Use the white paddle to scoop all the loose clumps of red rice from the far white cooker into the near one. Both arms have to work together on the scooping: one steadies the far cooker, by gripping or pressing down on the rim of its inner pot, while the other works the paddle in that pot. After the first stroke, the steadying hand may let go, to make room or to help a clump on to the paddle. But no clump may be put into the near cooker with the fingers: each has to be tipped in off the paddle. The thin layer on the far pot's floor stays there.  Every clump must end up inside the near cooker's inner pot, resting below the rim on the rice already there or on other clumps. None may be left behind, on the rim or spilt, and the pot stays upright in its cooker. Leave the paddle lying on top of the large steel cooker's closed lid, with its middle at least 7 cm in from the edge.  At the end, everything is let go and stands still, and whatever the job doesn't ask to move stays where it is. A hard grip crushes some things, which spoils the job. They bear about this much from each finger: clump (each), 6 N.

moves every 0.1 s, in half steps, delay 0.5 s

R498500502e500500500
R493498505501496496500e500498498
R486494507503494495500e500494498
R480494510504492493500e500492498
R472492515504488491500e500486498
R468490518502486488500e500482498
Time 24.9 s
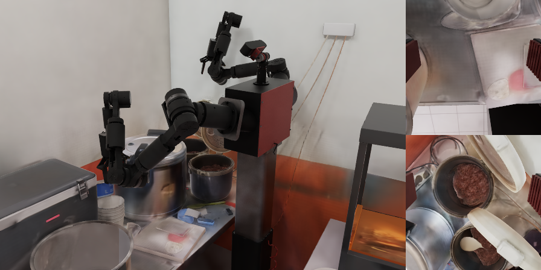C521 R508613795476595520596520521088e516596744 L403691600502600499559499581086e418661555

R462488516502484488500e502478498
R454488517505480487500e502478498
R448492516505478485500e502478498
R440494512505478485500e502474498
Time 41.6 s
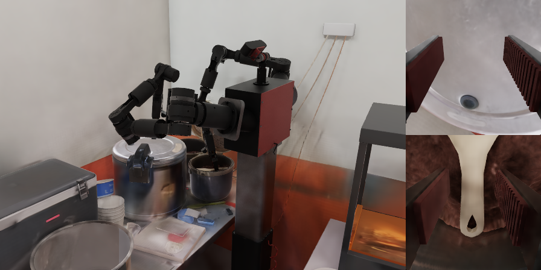C521 R517730718524597501483503598039e521568742 L434667685485596524506525403053e411620606

R495470503496508489490 L515502515501510506500
R497474504496508489490 L515502515501510504500
R498474502499508487490 L516502513499510504500
R498472502499506487490 L514502513499508504500
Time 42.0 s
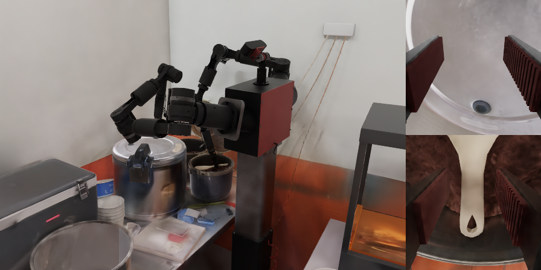C521 R518726719530595494487510599039e523568750 L437668688484595525499525403053e412620608

R496470501499506487490 L515502515502508502500
R496472501499508487490 L514502513502508502500
R496478501500506492490 L510500510502508502500
R498478502500504490490 L512500511499508504500
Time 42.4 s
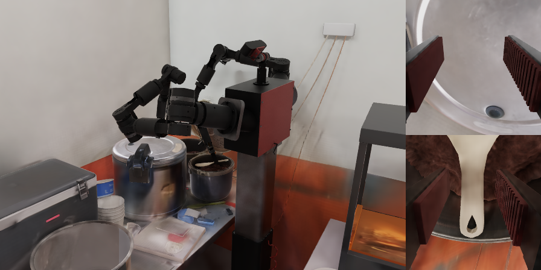C521 R518720720538592490494513599039e523569752 L440668691482595527491526404053e414619610

R498474502499506487490 L514502513499508504500
R496472501499508487490 L515502515501508504500
R496472501501508488490 L513502515501508504500
R498480500500504492490 L510502510500506502500
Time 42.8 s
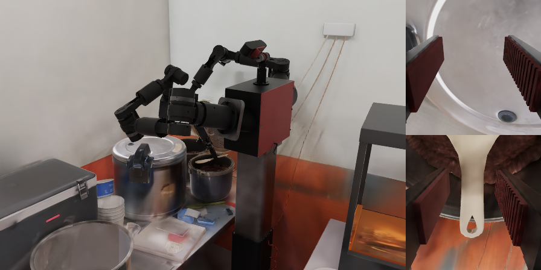C521 R517714721546588487500514599040e523571753 L443668694482594528485526405053e416619612

R491486504501508494490 L514502513502508502500
R482486508503516496490 L519502518501512504500
R478484510505518497490 L521504519501512506500
R489490506502510498490 L512502511501506504500
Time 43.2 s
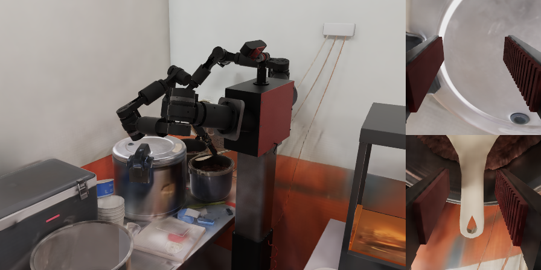C521 R517708721553584485506514599040e522573753 L446669696481594530478526406053e417618614

R484498507504512503490 L512502511500506502500
R478500510505518503490 L515502515501510504500
R473500513505520503490 L517502518501512504500
R479500512505516503490 L514502513499508504500
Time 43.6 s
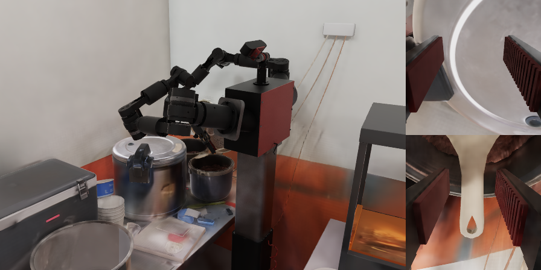C521 R515705722555582482514512598040e521574753 L449669700481593532471525408053e419618616

R479500512505516505490 L516500513501508504500
R475500511505518505490 L519502516501510504500
R473498513507518506490 L517502518501510504500
R477500512505516503490 L513502515501510504500
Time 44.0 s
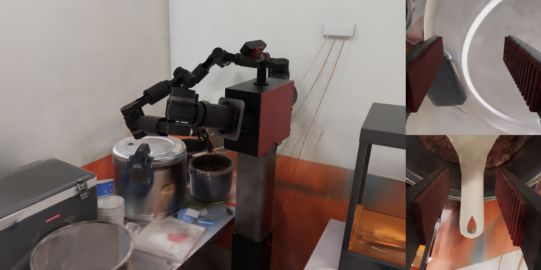C521 R511704723552583478525510596040e522574754 L452670703480592533464525410053e421617618

R477500512505516503490 L513502515501510504500
R475500511505518505490 L517502516499510504500
R472500515507518506490 L519502518499510504500
R479498512505516503490 L515502515502508502500
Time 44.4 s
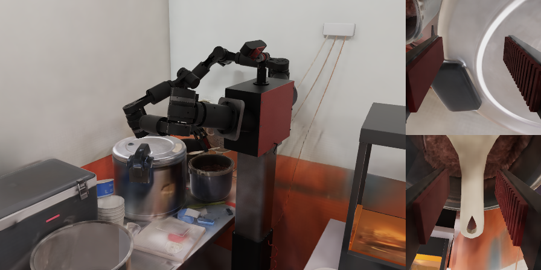C521 R506704725546585475537507593040e523572757 L455670706480591535457524413053e423617620

R480500510505516503490 L516502513502508502500e511508506
R475500513505518505490 L515502515501510504500
R473498513507518506490 L519504516501510504500
R479498512505516503490 L515502515501508504500
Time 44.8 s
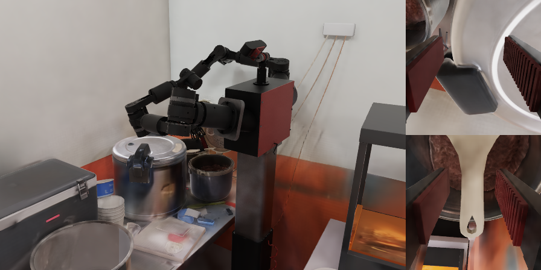C521 R501704728540588474549504587040e524571758 L458670709479591537450523417053e425616622

R477500512505516505490 L515502515501508504500
R475500513507518506490 L517502516501510504500
R475498513505518503490 L517502516499512504500
R478500510505516503490 L514502513499510504500
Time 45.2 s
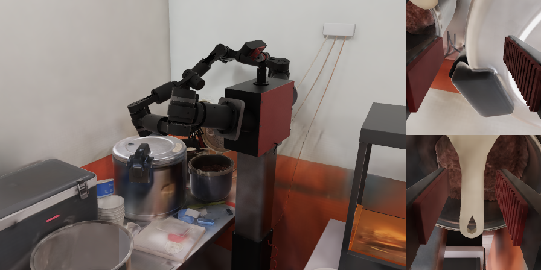C521 R496704730534590473560502580040e526569759 L461671712480590539444522420053e427616624

R477500512505516505490 L514504513501508504500
R475500511505518505490 L515506515501510504500
R475500513507518504490 L515508515501510504500
R479500512505514503490 L512508513501508504500
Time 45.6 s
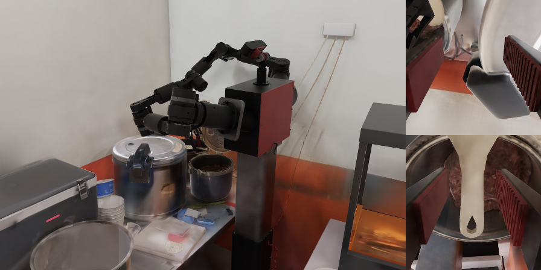C521 R491704732528592473569500572040e527567760 L465671716480589541437520425053e429616625

R477498512505516505490 L512510511501508504500
R475498513507518506490 L514510513501508504500
R475498513507518506490 L514512513501510506500
R478500510505516503490 L512510511501508504500
